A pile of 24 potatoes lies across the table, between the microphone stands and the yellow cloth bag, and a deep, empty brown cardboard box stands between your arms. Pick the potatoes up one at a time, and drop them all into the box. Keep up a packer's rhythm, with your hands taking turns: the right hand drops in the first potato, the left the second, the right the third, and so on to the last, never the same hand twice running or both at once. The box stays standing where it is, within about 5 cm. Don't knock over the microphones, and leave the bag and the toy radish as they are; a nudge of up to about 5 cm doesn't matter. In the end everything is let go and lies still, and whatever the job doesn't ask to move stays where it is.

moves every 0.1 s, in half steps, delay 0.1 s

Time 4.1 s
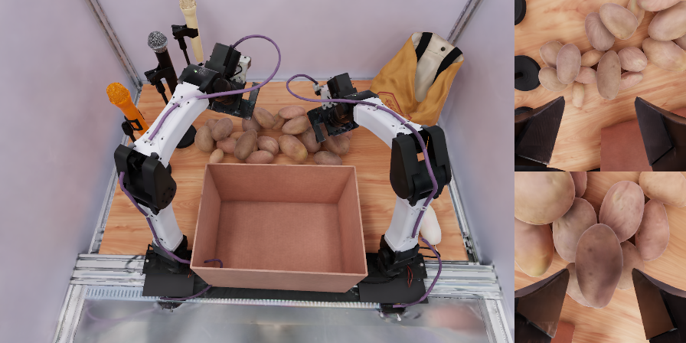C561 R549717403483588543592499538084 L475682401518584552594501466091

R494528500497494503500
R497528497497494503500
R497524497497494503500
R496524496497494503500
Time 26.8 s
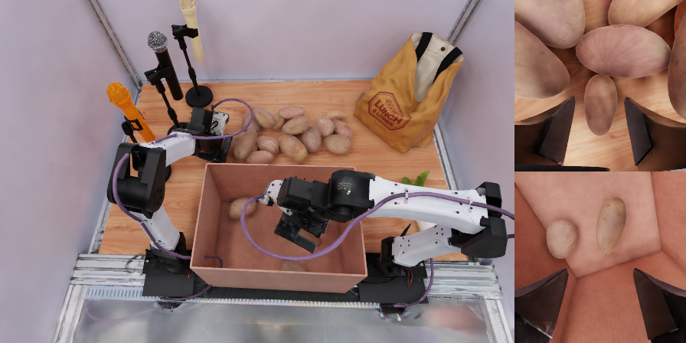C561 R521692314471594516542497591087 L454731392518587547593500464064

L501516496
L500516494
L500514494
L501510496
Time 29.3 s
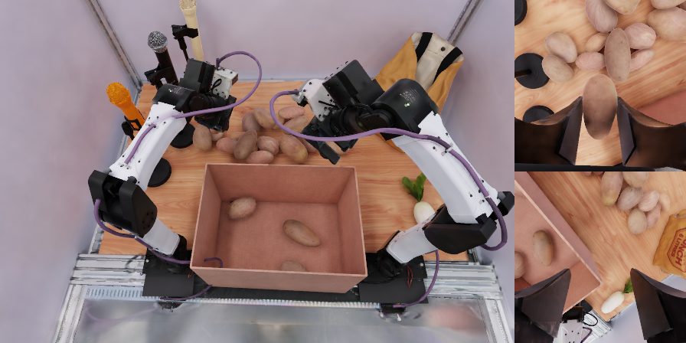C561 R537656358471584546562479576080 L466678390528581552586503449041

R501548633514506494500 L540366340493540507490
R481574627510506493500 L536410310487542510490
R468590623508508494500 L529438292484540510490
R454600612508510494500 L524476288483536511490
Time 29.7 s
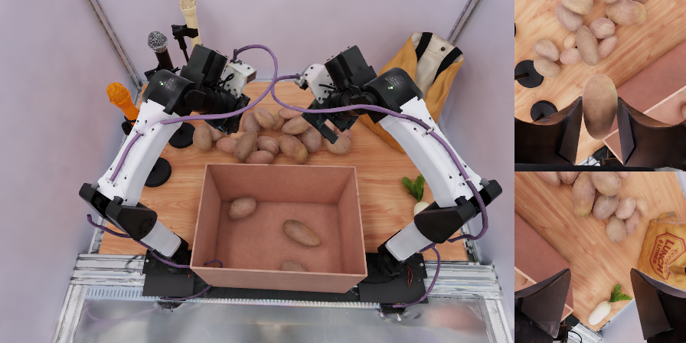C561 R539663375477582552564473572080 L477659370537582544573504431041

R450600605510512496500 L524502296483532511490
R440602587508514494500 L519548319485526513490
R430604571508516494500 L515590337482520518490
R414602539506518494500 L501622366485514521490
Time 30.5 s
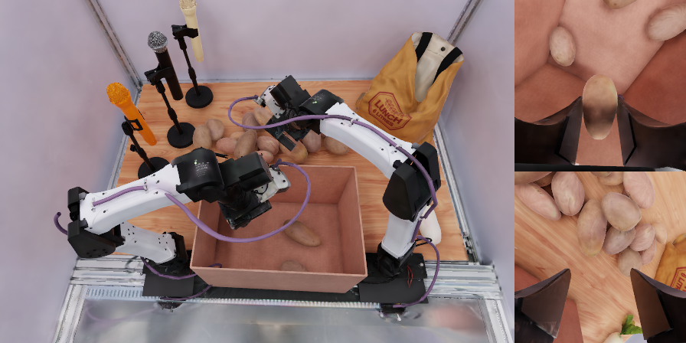C561 R518692388485583553565468568080 L482684318528595513542500409041

R484552507501516496500 L513544496504498493490
R499538510501514496500 L514514506506496491490
R503528508503512497500 L510498507507496490490
R506524508501510496500 L506492506506498491490
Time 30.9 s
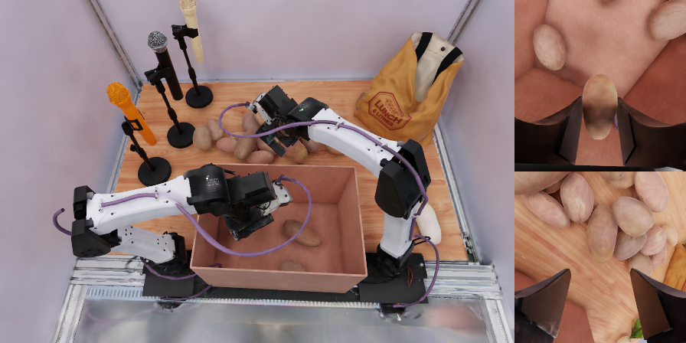C561 R514697387487583554568467566080 L483693315527595512542500409041

R506522506501508496500 L500492506506498494490
R506520506500508494500 L497494503504498496490
R507522504500508494500 L494494503
R506520503500506494500 L494494503
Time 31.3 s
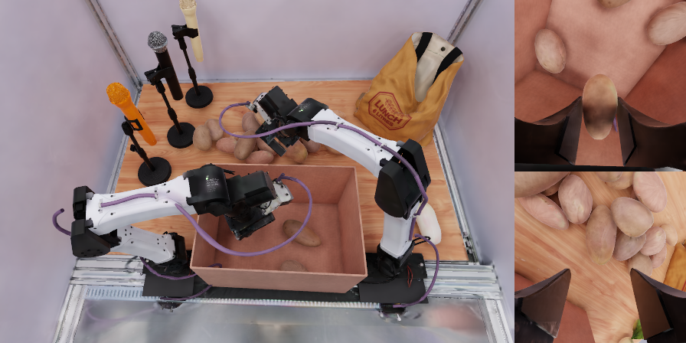C561 R514698388489583555569467564080 L484692316530595513542500409041

R504516501 L496496501
R501508499
hold
hold
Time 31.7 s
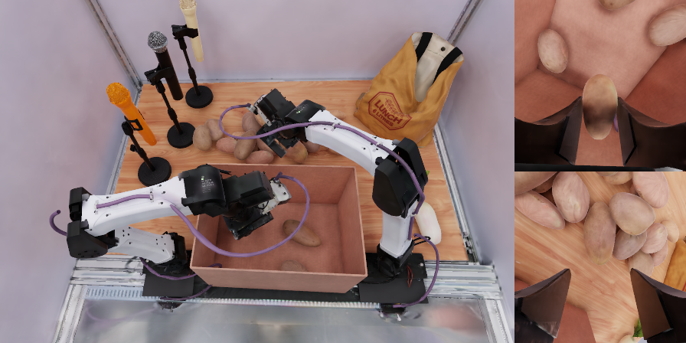C561 R515700388492583555570465563080 L484692316531594515543500410041

hold
hold
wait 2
R500518503501502496500 L500500500499500501540
R501536504503504492500 L500500500499500501540
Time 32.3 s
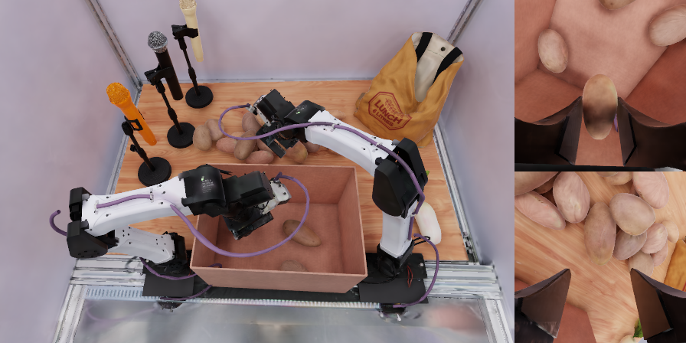C561 R515700388492583555570465563080 L484692316531594515543500410042

R504572516503506486500 L500500500499500501538
R509600525503508483500 L500500500499500501505
R514606540504506487500
R516598547506504494500
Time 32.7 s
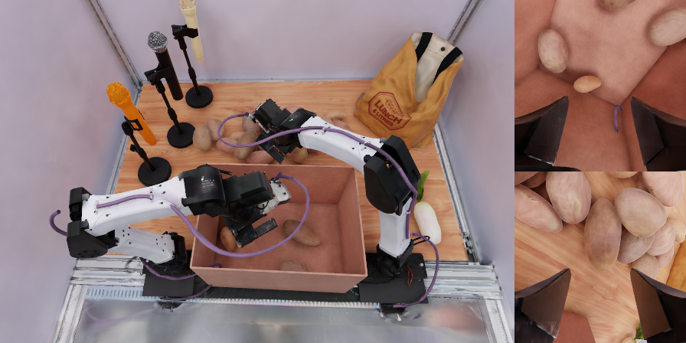C561 R516711389498583555568460562080 L484692316531594515543500410080

R514572551507502501500
R512554557510502504500
R510538549508500503500
R506530540506498503500
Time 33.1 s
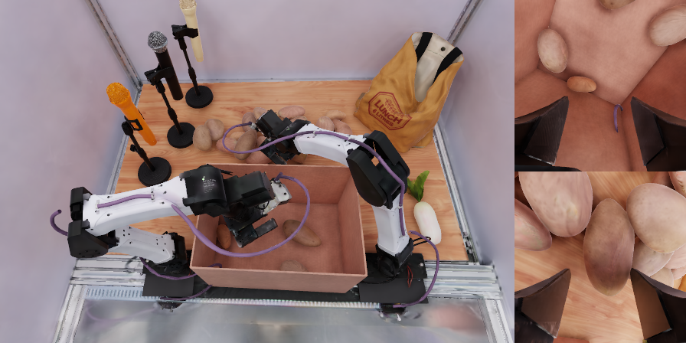C561 R518724393501583556569459560080 L484692316530594515543500410080

R504522527
R503516520
R504512513
R504508510
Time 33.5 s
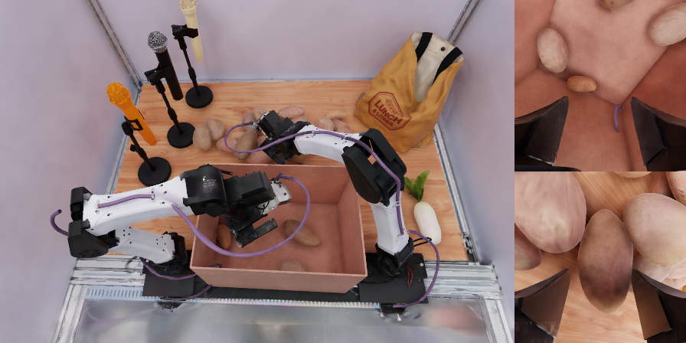C561 R518728397500581558569458559080 L484692316530594515543501410080

R506506508
R506506506
R506508506
R507508504
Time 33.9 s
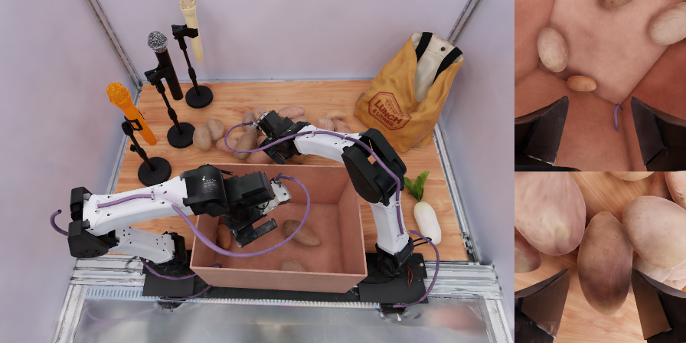C561 R518728397500581558569458559080 L484692316530594515543501410080

R507506504
R503504503
hold
R496502499
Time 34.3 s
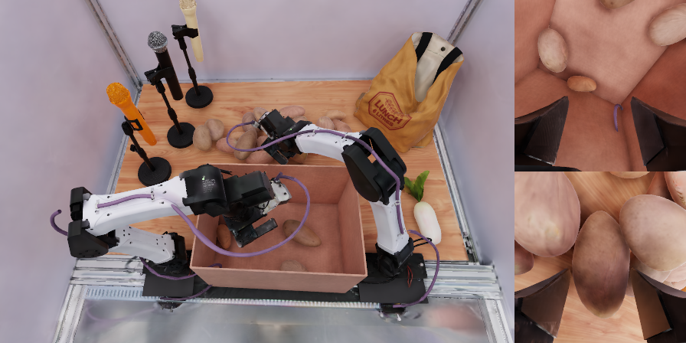C561 R519728398500582558568458560080 L484692316530594515543500410080

R496500499
hold
hold
hold
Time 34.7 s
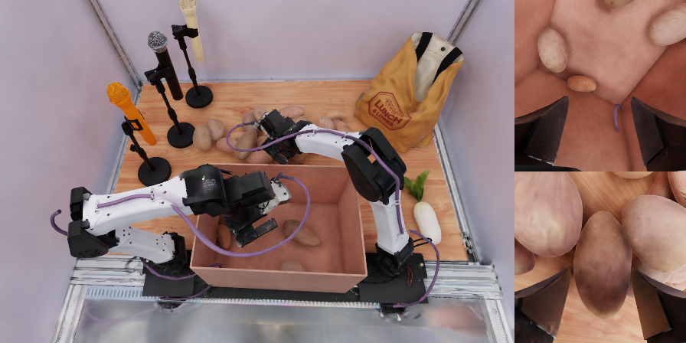C561 R519729398500582557568458560080 L484692316530594515543500410080

R497498500500500500460 L500492500501500499511
R499498499500500500460 L500484500503500497511
R497498500500500500460 L506448508504498490509
R496500499499500501460 L509418517506496486500
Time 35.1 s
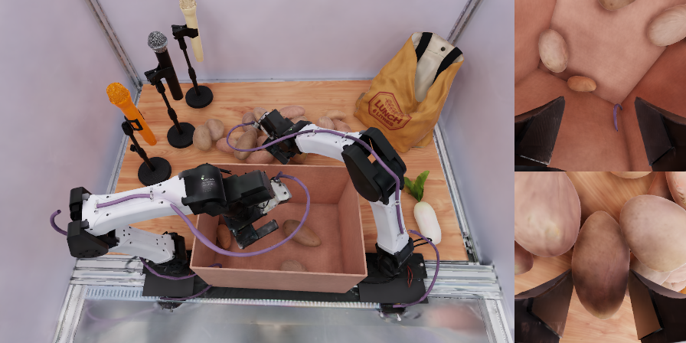C561 R519729398500582557568458560069 L484690316531594515543500410091

R497492497499500501460 L509390540508494483500
R497484497 L505384555510492484500
R497448494 L481398576514492491500
R497410492 L461412585516492496500
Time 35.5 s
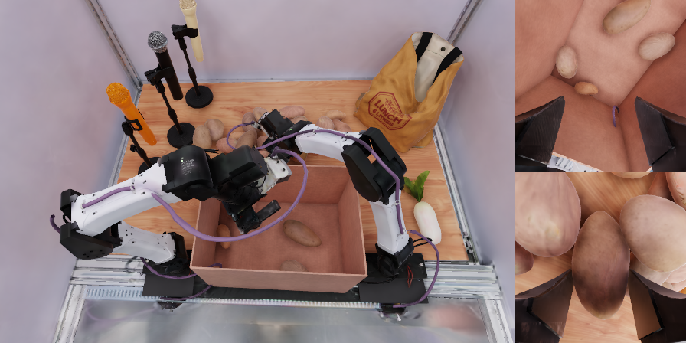C561 R519729398500582557568458560069 L488672322542588521547499412091

R499354484506500506490 L430432588518494501500
R497298486516500513490 L410446588520494506500
R494250483527498524490 L394464581521496510500
R494214480536496532490 L387470577523496514500
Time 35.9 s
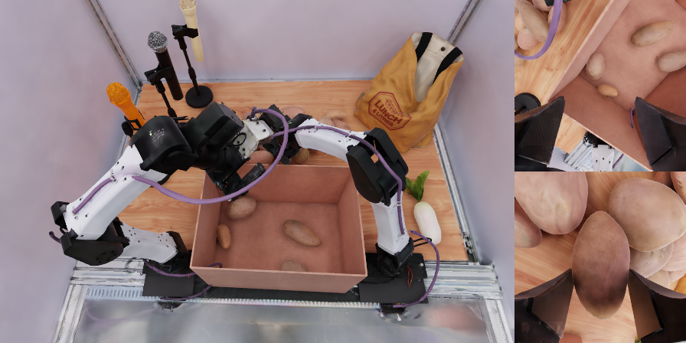C561 R520717393500586551566461565069 L476660340540585535557507418091

R500210466534494537490 L383472576524498515500
R505230446527490532490 L386472578524498518500
R509262419516486527490 L394480587518498521500
R512286400509482523490 L406484595516498524500
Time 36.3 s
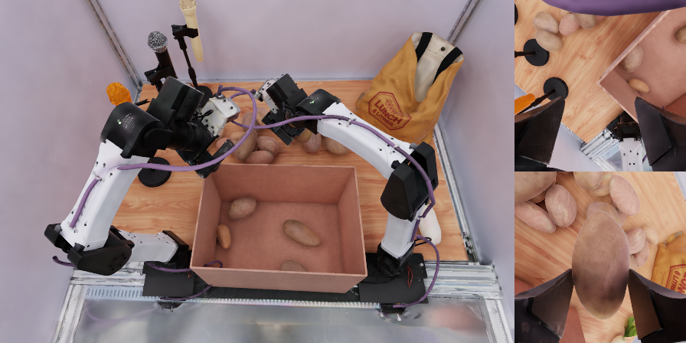C561 R518684390486578561569464562069 L459656352530584546563518425091

R512314366499480521490 L434500612507500524500
R515332340494480523490 L457516626502500521500
R516368310487480521490 L481542627496500518500
R517402292482480521490 L494560629497496514500
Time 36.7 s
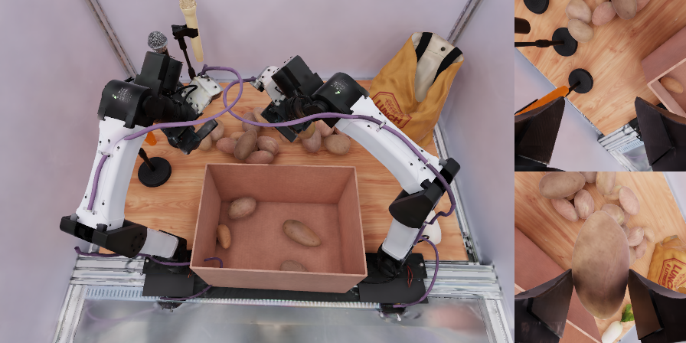C561 R515661373472578556565471571069 L448657368517586547565526429091

R517448286475482517490 L496576617497494511500
R516482291469484514490 L491588612497490511500
R513534316469490509490 L482604603493488513500
R512580337466494500490 L478618596489488514500
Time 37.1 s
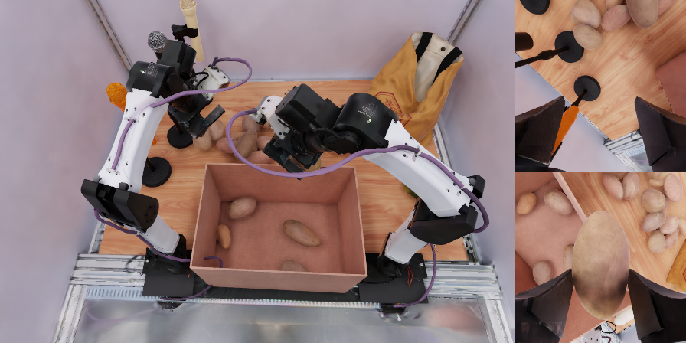C561 R514656337461584538552487584069 L448671385510591541566524429091

R511622387469498494490 L476626589486490514500
R497638429476500496490 L475626582485490513500
R484626470483502503490 L475614568486492511500
R477606492490502507490 L476602555487494510500
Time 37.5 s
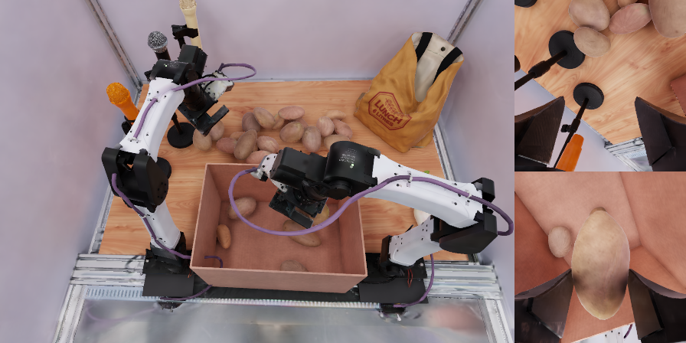C561 R519678321474594521547493588069 L446687396504595532568521429091

R470560502496502516490 L480574537490496507500
R470530504500500517490 L483552523494498506500
R475502509502502518490 L487530513
R482488510503502517490 L489516509
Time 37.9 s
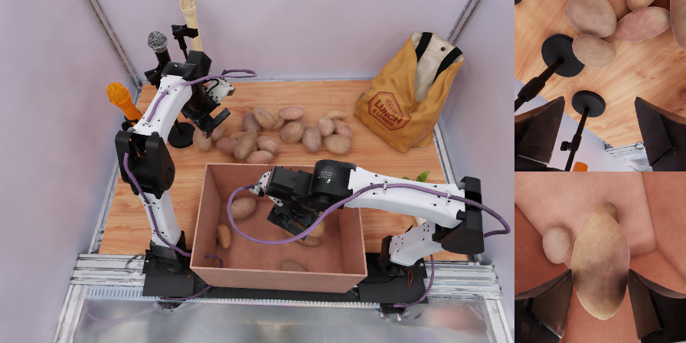C561 R517693319476596516547497588069 L444698402501597526569518429091

R489486509504502513490 L489512506
R496486507504502510490 L489512503
R497486506504502510490 L487512501
R499486504503502508490 L489514500
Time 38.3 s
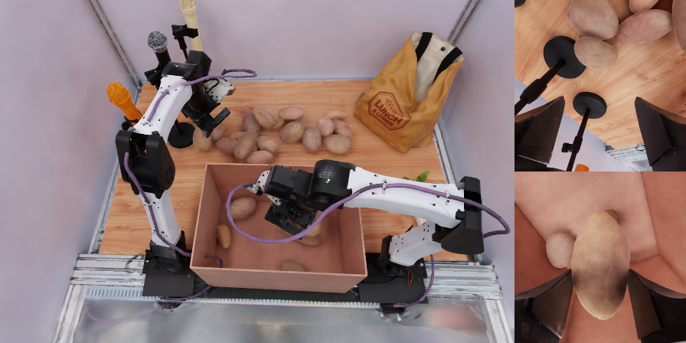C561 R516693319474595516547498588069 L444698402501596527568519430091

R499486504503502508490 L492512497
R500486506504502507490 L496506499
R500488503503500506490
R500494503
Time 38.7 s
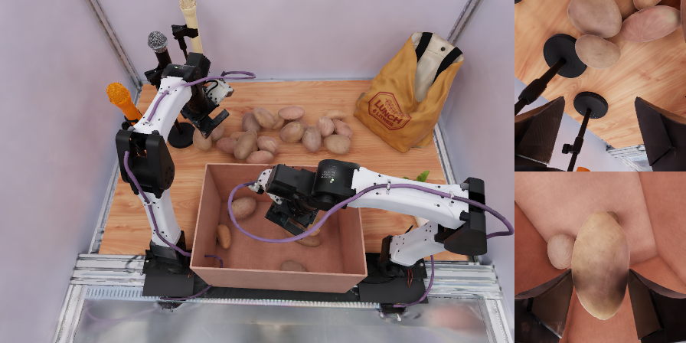C561 R516692320471594517548499588069 L443700402499597526568519430091

hold
hold
hold
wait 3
R499502501501500499524 L499520504499496501500
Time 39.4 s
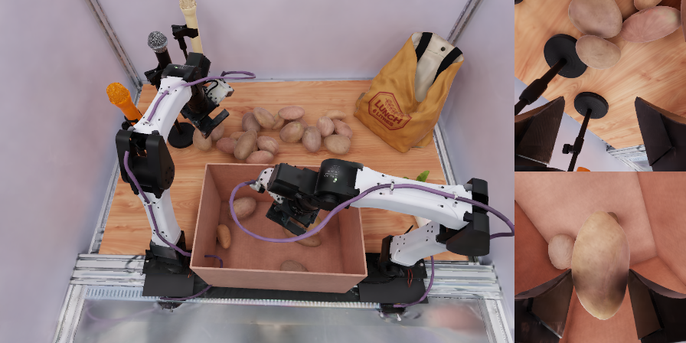C561 R516691320470594517548499588069 L443700402499596526568520430091

R499502501501500499524 L497540508500492503500
R499502501501500499523 L492578517499490504500
R503504500 L490606527500488506500
R504504499 L489616534503488503500
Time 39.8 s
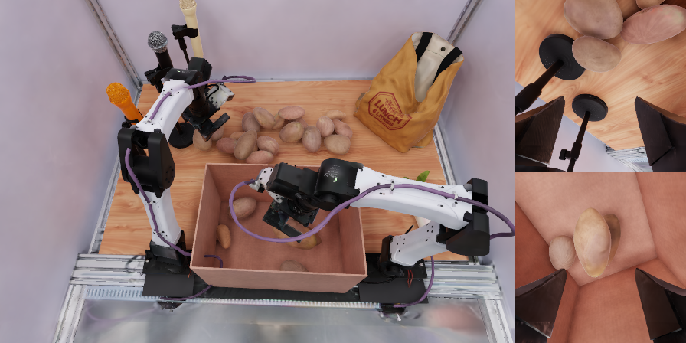C561 R515691320469593518548499588091 L442707402497597524569519430091

R504504499 L489610540507490501500
R506504497 L492588540510492499500
R506504497 L493568541513494499500
R506504497 L497550537511496497500
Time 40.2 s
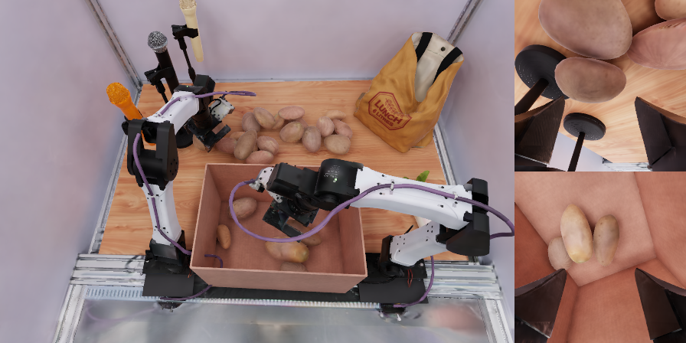C561 R515691321469593518548498588091 L440724405495598522571519432091

R506504497 L499538527510498499500
R504504499 L499526521507498499500
R504504499 L500518514
R504504499 L500512511
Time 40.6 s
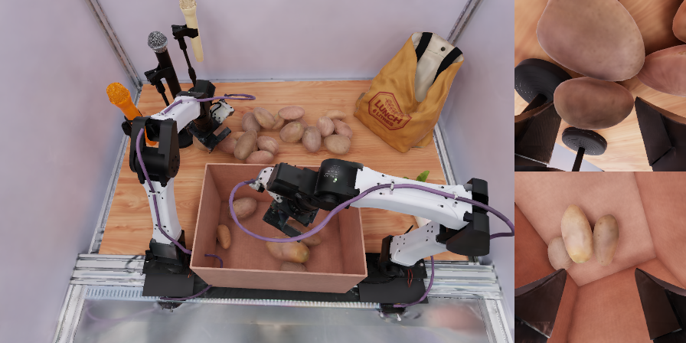C561 R516691320470594518548498588091 L440731408495597525571521433091

R504504499 L500508508
L500506503
L500504503
L500504503
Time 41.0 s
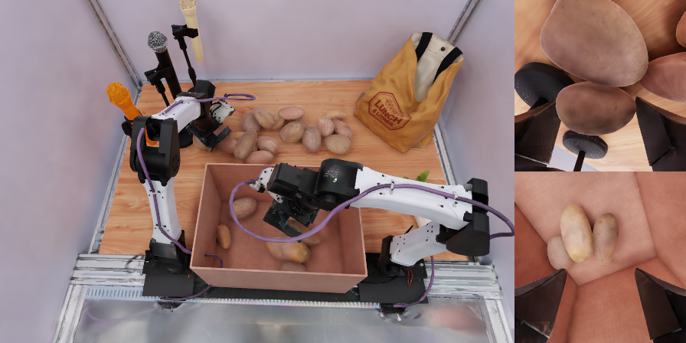C561 R516691320470594518548498588091 L440731409495596526571521433091

L499504501
L499504501
hold
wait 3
R500494500 L501500499500500500460
